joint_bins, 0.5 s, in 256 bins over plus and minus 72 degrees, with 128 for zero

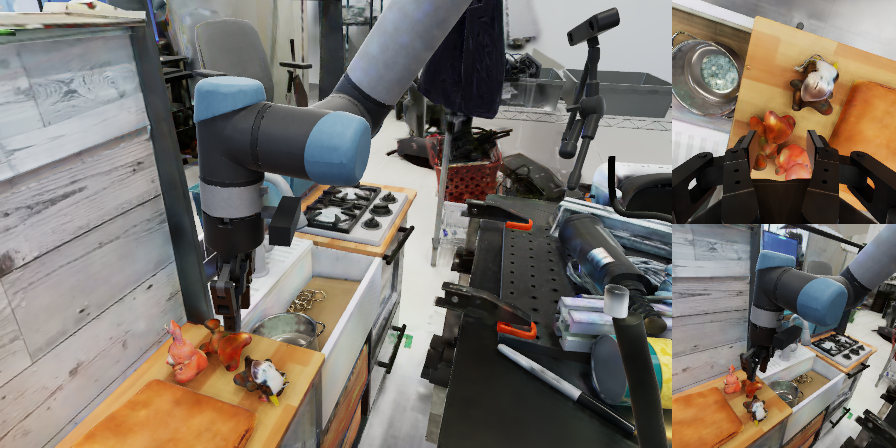R joints -177 -44 101 -150 -88 164, 627 177 212, 6 4 -100, -33 94 1, 44. Camera 312 572 587, 35 -82 -45, -92 -39 0

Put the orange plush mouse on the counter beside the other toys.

126 120 133 137 126 153 132
